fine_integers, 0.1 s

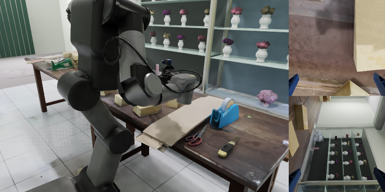R 285 -65 235, 30 96 0, 0 0 100, 101. L 219 351 116, 8 1 -100, -26 96 -1, 100. Camera -419 -903 514, 54 77 -36, 82 -57 0
28538,-6487,23546,3091,20615,20560,10100,21872,35081,11585,-4058,30341,-35,10010

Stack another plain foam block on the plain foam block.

28530,-6476,23568,3088,20624,20542,10100,16857,38985,11613,-5009,30324,190,10100
